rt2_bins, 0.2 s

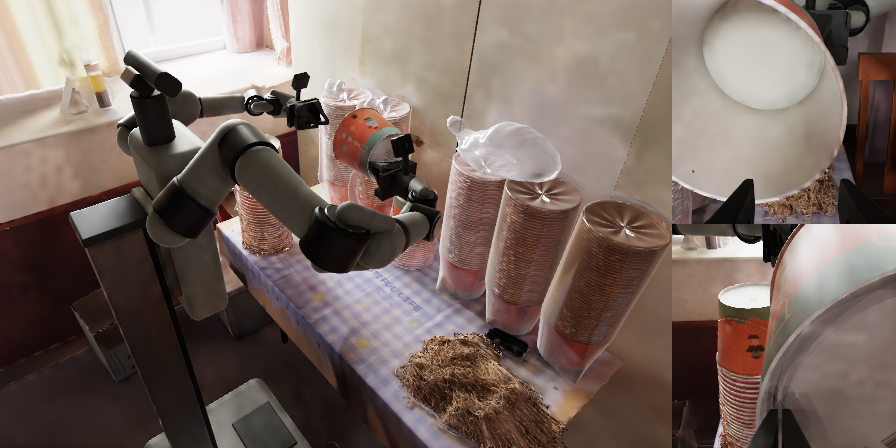R 408 -131 473, 1 100 -1, 100 -1 -1, 1. L 436 111 491, 0 -100 -1, -100 0 0, 32. Camera -225 -815 991, 49 64 -59, 79 -61 0

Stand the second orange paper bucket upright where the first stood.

0 128 128 128 128 128 128 254 127 127 128 128 128 128 164
